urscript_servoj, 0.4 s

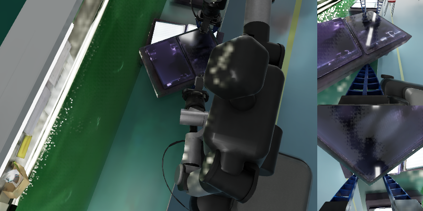R joints -25 -92 70 -68 56 -42 -29, 204 -595 63, 1 6 -100, 100 -6 1, 66. L joints -24 4 -72 -85 -165 -32 -86, 170 -270 55, 14 -80 -58, -99 -16 -1, 0. Camera 128 462 1561, 11 -36 -93, -95 -30 0
servoj([-0.4394, -1.6034, 1.2139, -1.1861, 0.9789, -0.7385, -0.5049]) # right
rq_move(91) # right
servoj([-0.4143, 0.0749, -1.2603, -1.4877, -2.8745, -0.5631, -1.5091]) # left
rq_move(255) # left

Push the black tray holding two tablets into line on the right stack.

servoj([-0.4369, -1.6289, 1.2151, -1.2276, 0.9785, -0.7331, -0.4911]) # right
rq_move(104) # right
servoj([-0.4202, 0.0531, -1.2503, -1.5099, -2.8789, -0.6059, -1.5163]) # left
rq_move(254) # left
